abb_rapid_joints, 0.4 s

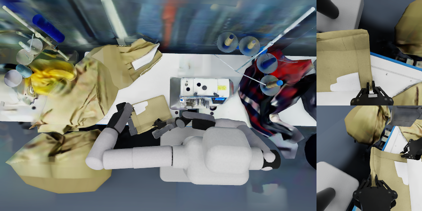R joints 28 0 -83 -91 -18 37 43, 151 281 47, -9 64 -76, 85 45 28, 10. L joints -77 95 117 -105 58 -35 -34, 248 458 24, 12 5 -99, -35 94 1, 9. Camera 79 250 1416, 15 1 -99, 3 -100 0
T_ROB_R: MoveAbsJ [28.3,-0.3,-82.7,-90.9,-17.9,37.0,43.2], vmax, fine, tool0;
T_ROB_R: g_MoveTo 9.8;
T_ROB_L: MoveAbsJ [-77.4,94.6,116.9,-105.5,58.2,-35.1,-34.1], vmax, fine, tool0;
T_ROB_L: g_MoveTo 9.5;

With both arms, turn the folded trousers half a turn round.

T_ROB_R: MoveAbsJ [26.4,-0.3,-82.2,-91.3,-17.7,38.1,41.3], vmax, fine, tool0;
T_ROB_R: g_MoveTo 0.0;
T_ROB_L: MoveAbsJ [-77.7,93.7,116.6,-104.7,59.7,-36.6,-32.4], vmax, fine, tool0;
T_ROB_L: g_MoveTo 0.0;
